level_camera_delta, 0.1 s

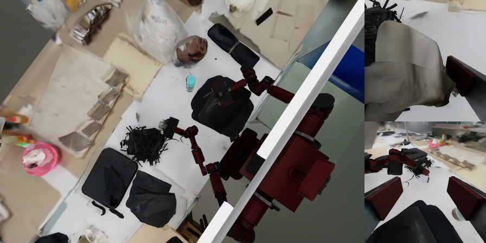R 171 960 175, -82 43 -39, -43 0 90, 66. L -156 1216 27, -64 72 25, 37 1 93, 62. Camera 1290, 0 100 4, 100 0 0

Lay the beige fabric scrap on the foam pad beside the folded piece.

R500500500500500500501 L499463501501500500495
